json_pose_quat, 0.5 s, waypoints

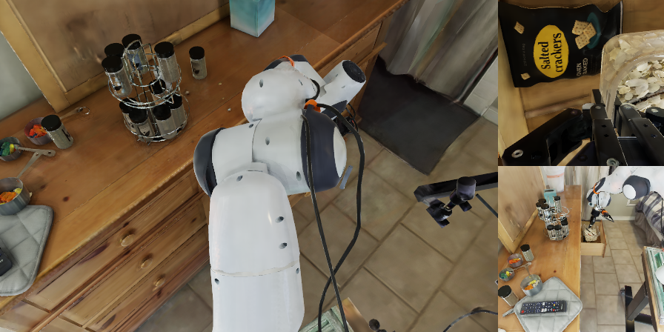R 545 -454 -120, 27 23 -93, -25 95 16, 11. Camera 24 20 793, 46 -29 -84, -52 -85 0
{"arm": {"position": [0.545, -0.454, -0.120], "rotation": [0.152, -0.113, 0.977, 0.099], "gripper": 0.011}}

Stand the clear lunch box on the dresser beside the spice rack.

{"arm": {"position": [0.511, -0.433, -0.027], "rotation": [0.152, -0.108, 0.978, 0.097], "gripper": 0.000}}
